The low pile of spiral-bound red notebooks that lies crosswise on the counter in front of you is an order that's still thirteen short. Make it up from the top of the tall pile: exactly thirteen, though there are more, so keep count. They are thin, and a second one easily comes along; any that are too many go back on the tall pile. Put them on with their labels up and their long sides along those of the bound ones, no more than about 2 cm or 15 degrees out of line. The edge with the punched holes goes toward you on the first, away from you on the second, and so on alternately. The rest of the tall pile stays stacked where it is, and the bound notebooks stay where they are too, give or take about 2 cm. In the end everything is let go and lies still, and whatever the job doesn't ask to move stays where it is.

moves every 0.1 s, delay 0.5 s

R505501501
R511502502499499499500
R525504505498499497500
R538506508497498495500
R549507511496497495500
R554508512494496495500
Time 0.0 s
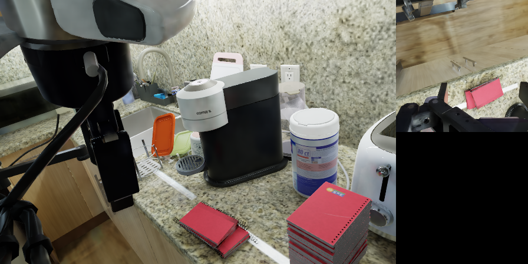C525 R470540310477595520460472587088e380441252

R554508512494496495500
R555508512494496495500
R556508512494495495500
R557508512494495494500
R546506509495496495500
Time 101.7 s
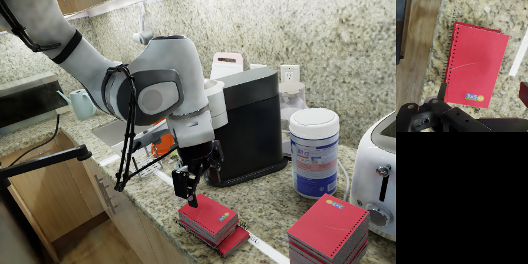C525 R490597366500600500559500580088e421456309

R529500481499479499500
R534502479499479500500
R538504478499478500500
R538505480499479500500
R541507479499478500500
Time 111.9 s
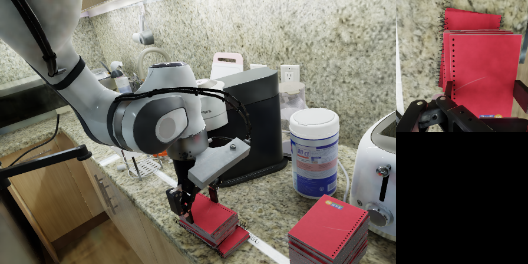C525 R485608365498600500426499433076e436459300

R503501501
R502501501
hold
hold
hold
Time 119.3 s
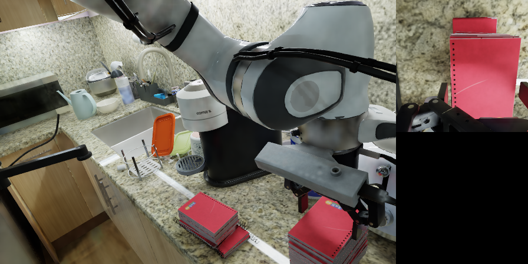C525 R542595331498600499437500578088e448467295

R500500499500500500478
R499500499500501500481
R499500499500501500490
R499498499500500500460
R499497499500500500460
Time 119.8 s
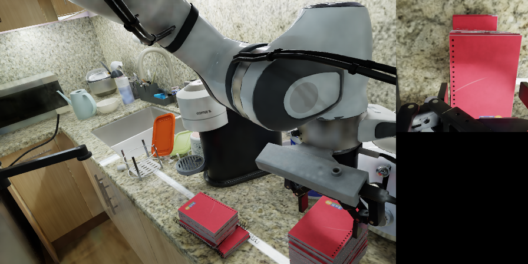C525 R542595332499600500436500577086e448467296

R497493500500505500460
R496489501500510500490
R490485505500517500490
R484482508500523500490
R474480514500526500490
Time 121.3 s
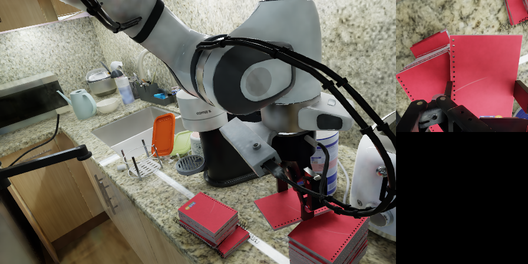C525 R530591343499600500478500598076e440462299

R455492514500523500490
R460492511500520499490
R458494513500521499490
R456496513500523500490
R464496508500519500490
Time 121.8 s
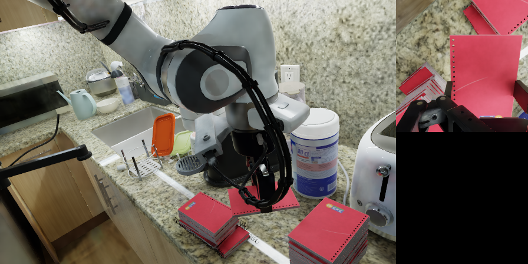C525 R518591350499600500500500600076e434458301

R463502509500521500490
R462506510500524500490
R462513510500527500490
R464516510500527500490
R473514506499521500490
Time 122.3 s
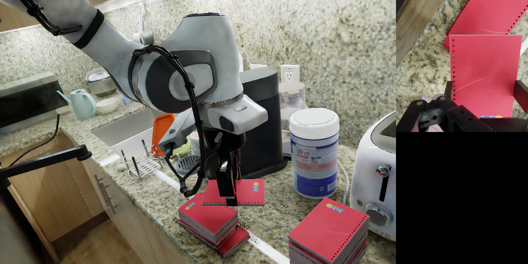C525 R506591357500600500523500597076e428456303

R481516502499520500490
R487516500499520500490
R490516499499519500490
R492512498499515499490
R494510498499512499490
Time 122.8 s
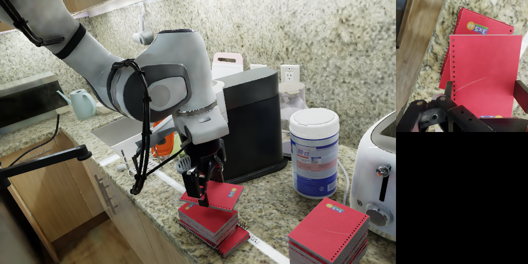C525 R494595364500600501548500588076e424455306

R495509498499510499490
R496509497500510500490
R496509497500510500490
R497507497499508500490
R497506497499506499490
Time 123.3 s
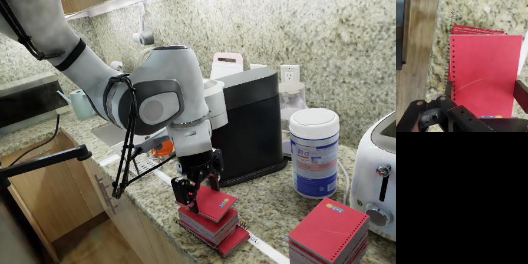C525 R489601366499600500565500576076e423457310

R497506498499504499490
R497504498499504499490
R497503498499503500490
R497501498499503500490
R497500499500503500490
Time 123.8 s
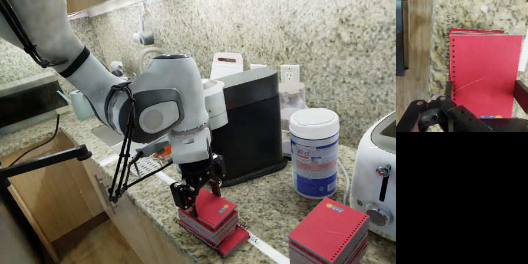C525 R488605366499600501571500570076e424459312

R497499499500503500490
R497499499500503500490
R498499499
R498499498
R498500498
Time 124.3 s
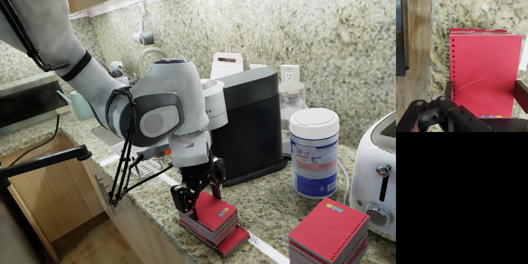C525 R488606365500600500572500570076e424460313

R498500498
R499500498
hold
hold
hold
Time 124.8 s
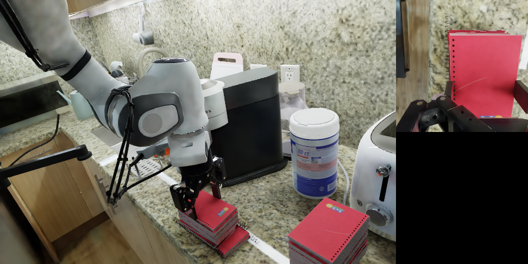C525 R488606366500600500573500568076e423460313

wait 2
R499495500500500500514
R499492500500500500512
R500484500500495500512
R500476500500490500507
R503468496500483500500
R506463491499477501500
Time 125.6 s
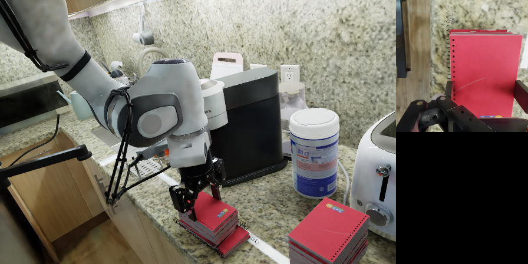C525 R488607365500600500574500568076e423460313

R512463484498473501500
R518464479498472502500
R525470474498471502500
R531476472498471502500
R537485471498471501500
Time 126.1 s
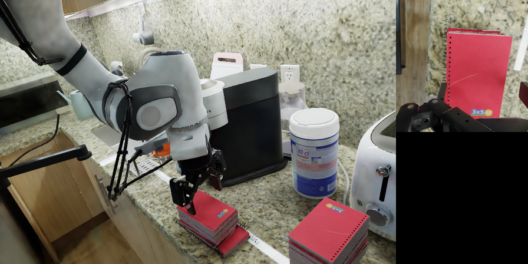C525 R489602367501600501568498573088e422458311

R540491472498471501500
R530495481498478502500
R531497482498478502500
R535499483498477502500
R531501486498480502500
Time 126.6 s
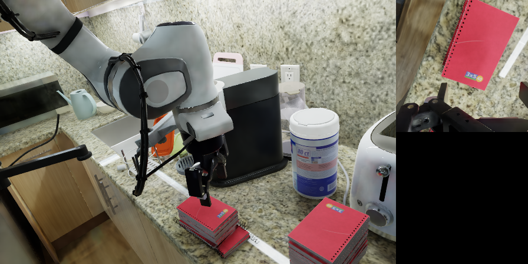C525 R496592361501600501544498590088e422453304

R537503483498479502500
R540503481497478502500
R535503484497480502500
R539503482498479501500
R541504481498477501500
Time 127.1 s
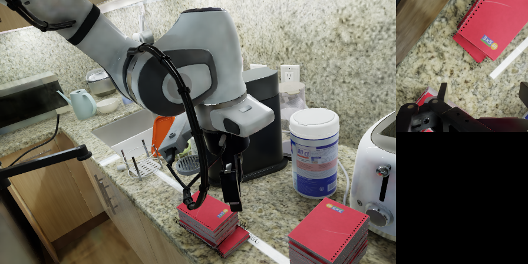C525 R508589351501600502516498599088e427454300

R534504484498480502500
R537505482498478502500
R537505483498477502500
R532505487498481502500
R530506488498481502500
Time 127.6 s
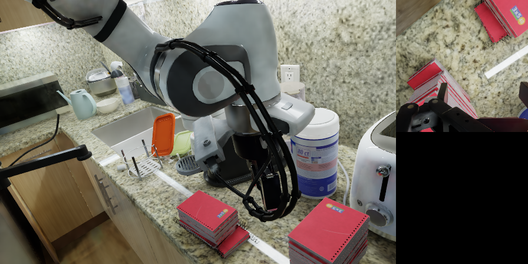C525 R520589344501600502494498600088e432456299

R527507490498481502500
R525507491498481502500
R521506492498485502500
R519505493498485502500
R517505494498486502500
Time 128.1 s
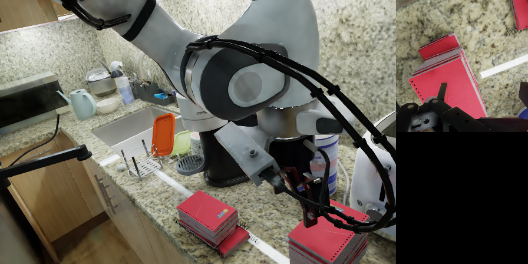C525 R530590338501600502473499596088e438459297

R516504494498486502500
R516504494498486502500
R515504494499487501500
R514504494499486501500
R513505494499485501500
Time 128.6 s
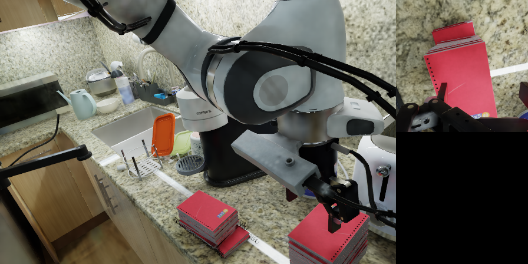C525 R537591334501600501456499590088e443462296

R512504496499488501500
R510503497499492501500
R509502499499494501500
R508502499499495501500
R508502499499496501500
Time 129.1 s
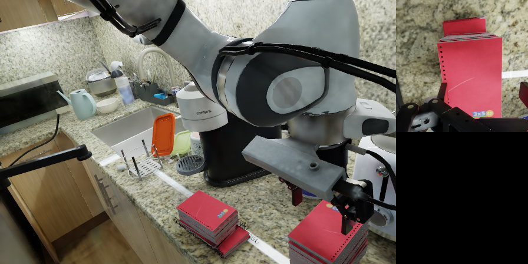C525 R539592333501600501445500584088e445464296

R508502498498497501500
R507502498499497502500
R505502499
R503501500
hold
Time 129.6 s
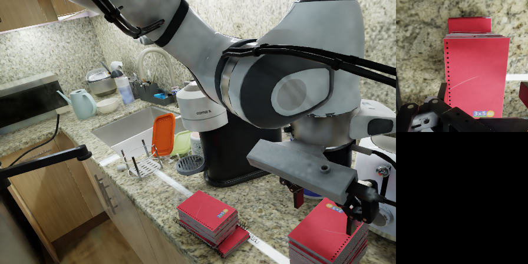C525 R541592332501600501439500579088e446464295

hold
R498499501
R498499500
R498499499
hold
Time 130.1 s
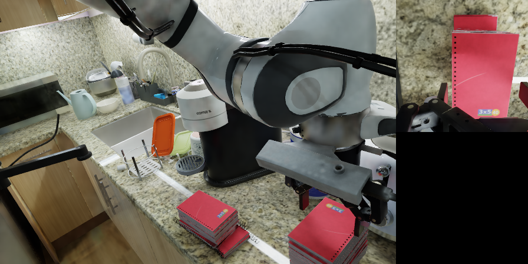C525 R543593331499600500437499577088e448466294

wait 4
R498502498499502500500
R498506497499503500500
R498508497499503500500
R498510498499503499500
R499509498
R500508499
R501506499
R501505500
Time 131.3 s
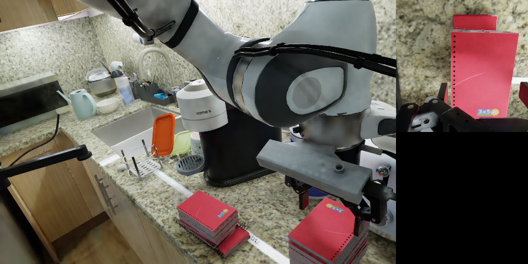C525 R543593332499600500436499577088e448466294

R501505500500502498500
R501504500500502498500
R502504500
R502503500
R501502501
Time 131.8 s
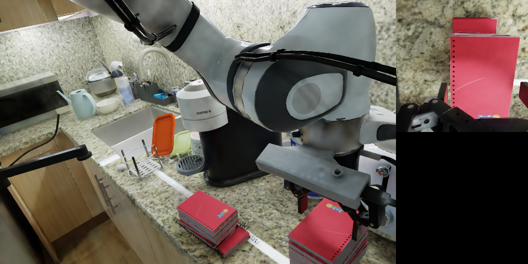C525 R542595331498600500437499577088e448467295

hold
R500500501500500500478
R500500500500500500478
R501500499500500500480
R501500499500500500490
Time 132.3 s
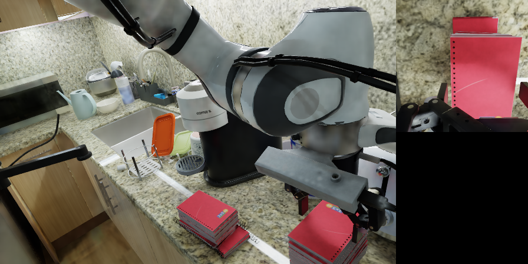C525 R542596331499600500438500578088e448467295

R500498500500500500460
R500497500500500500460
R499494501500495500460
R498490502500491500490
R493486505500483500490
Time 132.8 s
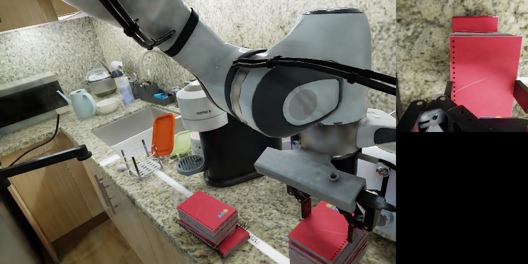C525 R542596331500600500438500579076e448467295

R487483508501477501490
R479481512501474501490
R471481514501472502490
R464483515501471502490
R460486516501471502490
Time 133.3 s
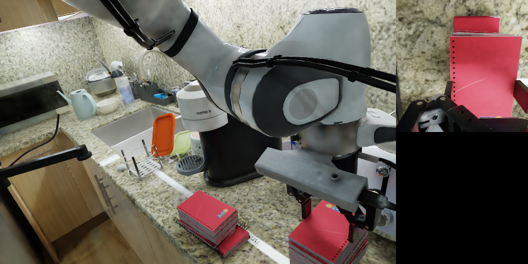C525 R542596331500600499435501576076e448467295

R456488518501471501490
R454490519501471501490
R453491521501471500490
R452491521501472500490
R464491514501479500490
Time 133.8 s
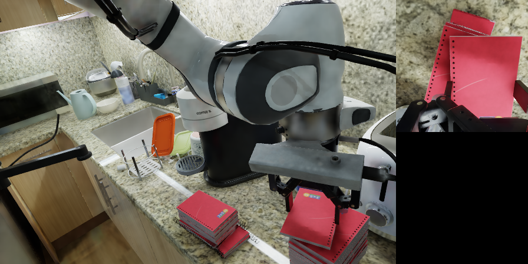C525 R536593337500600499416501554076e445464295

R464491514501479500490
R463491515501477500490
R470491512501481500490
R466491515501479500490
R463491517501477500490
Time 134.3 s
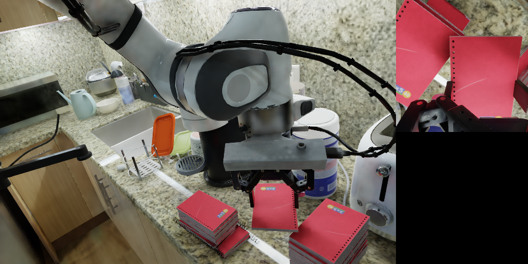C525 R523592345499600499403500526076e440459294

R471491512501481500490
R468493513501480499490
R467496514501477499490
R464501516501474499490
R463505517501472500490
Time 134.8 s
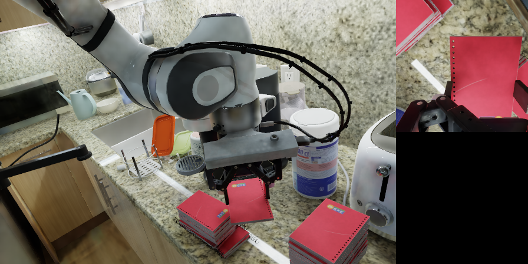C525 R510592353499600499400499500076e436456295

R467509516501472500490
R473511513501473500490
R482509508501479500490
R488511507501480500490
R492512506501481500490
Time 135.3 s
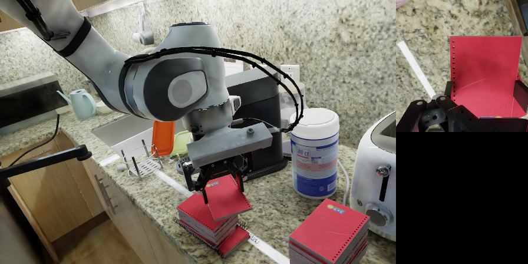C525 R498594359499600499403499475076e433455296

R494512506501482500490
R495509506501486500490
R497508505501488500490
R499507504502489500490
R500507503502490501490
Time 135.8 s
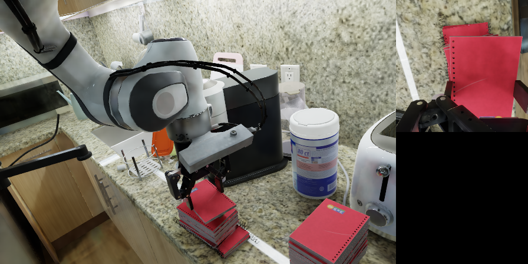C525 R489598363500600499414499450076e432455297

R500507503501491501490
R500506502501493501490
R502506503501495500490
R502503504502496500490
R503501504502497500490
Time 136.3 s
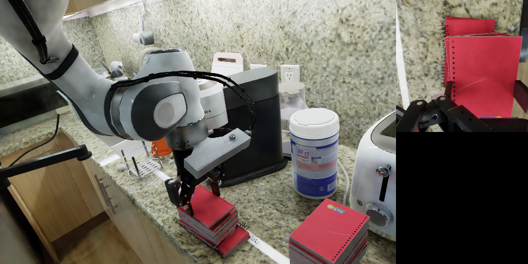C525 R487602364500600499422499438076e434457299

R503499503502497500490
R503499502501497501490
R503498502501497501490
R503498502501497501490
R503498502
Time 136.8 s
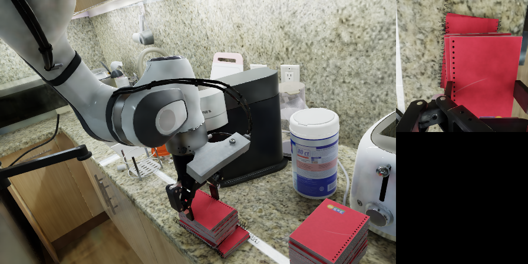C525 R486605364500600498425499434076e435458299

R502499502
R502499502
R501499503
R500500502
hold
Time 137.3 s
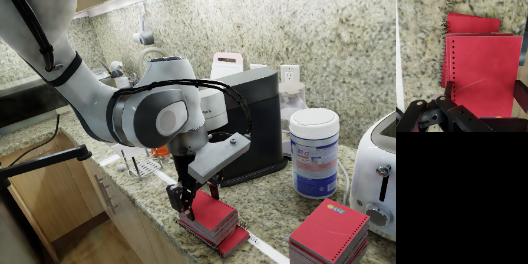C525 R487605364500600499426499433076e436458299

hold
hold
hold
hold
hold
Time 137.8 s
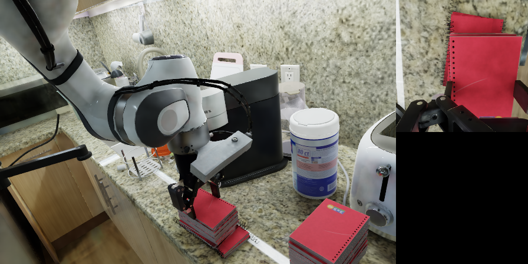C525 R487605365500600500427500432076e436458299

hold
R500497499500501500514
R500494499500501500512
R500487499500505500512
R500481498499510500507
R503474495499517500500
R506469493499523499500
